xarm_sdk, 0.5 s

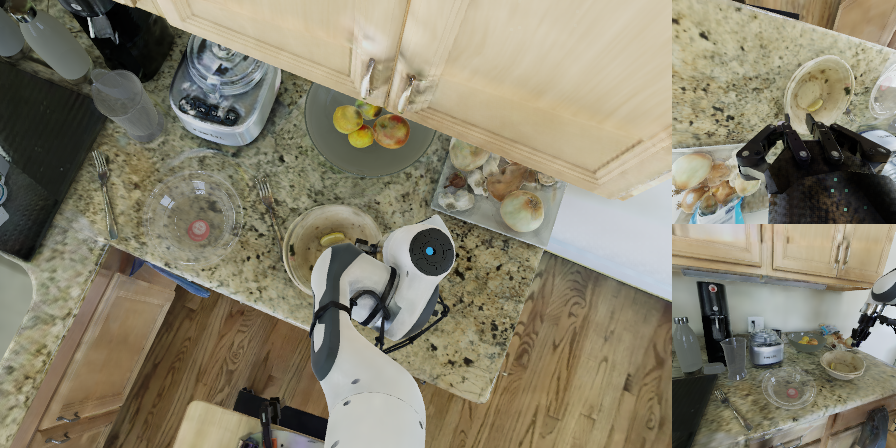R 526 39 152, 7 17 -98, -4 99 16, 34. Camera 338 79 1317, 19 5 -98, 30 -95 1
arm.set_servo_cartesian([526.0, 39.3, 151.6, 170.6, 4.5, -178.4])
arm.set_gripper_position(332)

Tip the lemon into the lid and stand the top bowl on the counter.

arm.set_servo_cartesian([512.2, 12.4, 143.9, 159.9, 1.3, -180.6])
arm.set_gripper_position(328)
